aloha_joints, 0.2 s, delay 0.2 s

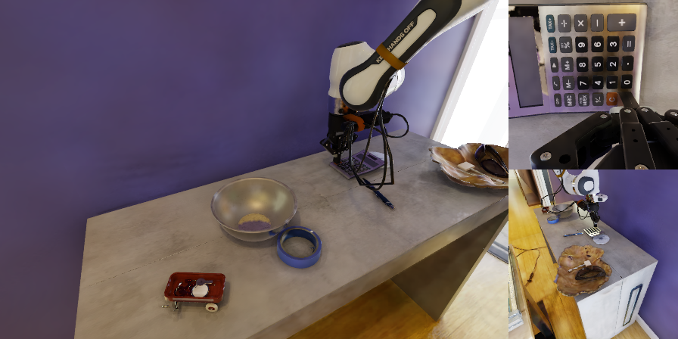R joints 23 46 -9 -100 4 145 23, 630 161 26, 0 -7 -100, 15 99 -7, 0. Camera 143 754 443, 74 -42 -53, -51 -86 -3
[0.409, 0.802, -0.153, -1.742, 0.072, 2.526, 0.401, 0.00]

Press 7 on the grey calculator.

[0.374, 0.690, -0.151, -1.880, 0.073, 2.554, 0.359, 0.01]
